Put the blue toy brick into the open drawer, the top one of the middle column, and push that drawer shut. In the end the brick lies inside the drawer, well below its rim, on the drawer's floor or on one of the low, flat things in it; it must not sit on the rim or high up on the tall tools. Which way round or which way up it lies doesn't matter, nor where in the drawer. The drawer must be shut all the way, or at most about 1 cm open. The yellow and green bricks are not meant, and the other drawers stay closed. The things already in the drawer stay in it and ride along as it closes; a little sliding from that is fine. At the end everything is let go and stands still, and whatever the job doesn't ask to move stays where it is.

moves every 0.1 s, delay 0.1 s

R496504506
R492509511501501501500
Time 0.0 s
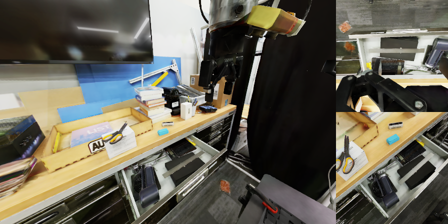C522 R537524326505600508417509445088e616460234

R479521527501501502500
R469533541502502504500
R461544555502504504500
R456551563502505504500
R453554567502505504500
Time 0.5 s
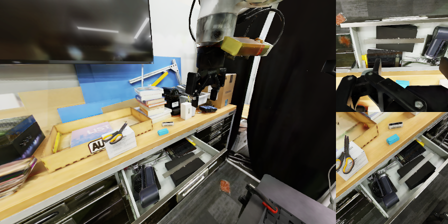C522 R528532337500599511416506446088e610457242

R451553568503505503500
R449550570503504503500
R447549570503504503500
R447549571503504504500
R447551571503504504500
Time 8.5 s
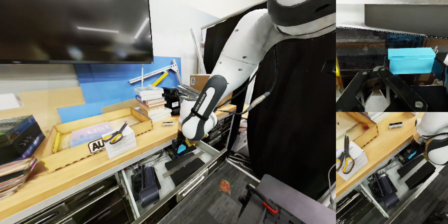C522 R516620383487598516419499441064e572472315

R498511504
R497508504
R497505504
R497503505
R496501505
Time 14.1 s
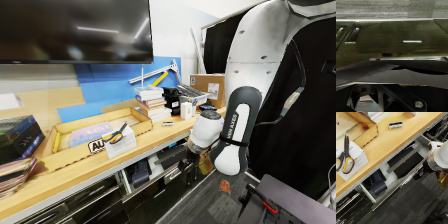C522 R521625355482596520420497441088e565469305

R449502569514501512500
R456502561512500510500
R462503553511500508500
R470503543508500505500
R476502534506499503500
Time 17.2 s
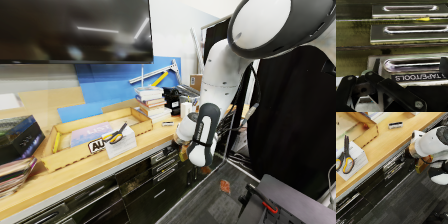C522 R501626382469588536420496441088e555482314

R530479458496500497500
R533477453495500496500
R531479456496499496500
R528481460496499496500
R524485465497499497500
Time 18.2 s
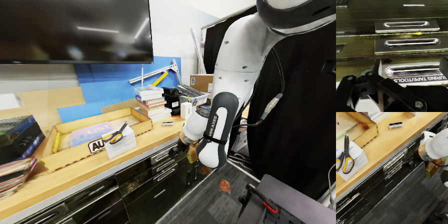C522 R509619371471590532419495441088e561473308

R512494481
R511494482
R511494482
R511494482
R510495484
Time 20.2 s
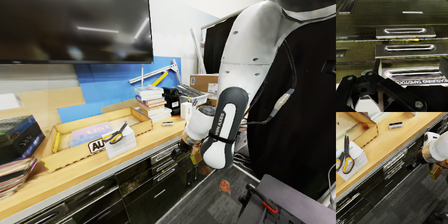C522 R512617366473591530420496440088e563469304

hold
hold
hold
hold
R499499499
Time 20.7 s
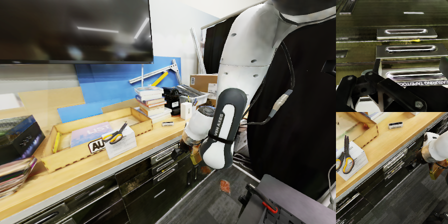C522 R512618367474592530420497440088e562470305

R499499499
R499499499
R499499499
R499499499
R499499499
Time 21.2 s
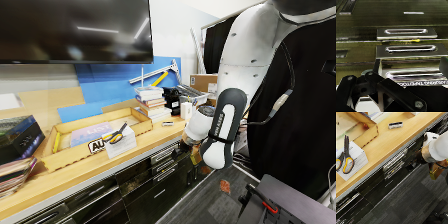C522 R512618367474592530420497440088e562470305

R499499499
R499499499
R499499499
hold
hold
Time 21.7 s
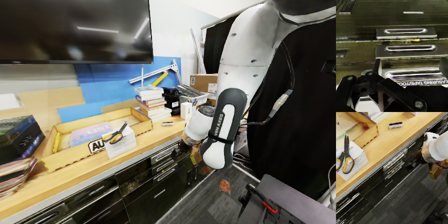C522 R512618367473592530420496440088e562470305

done
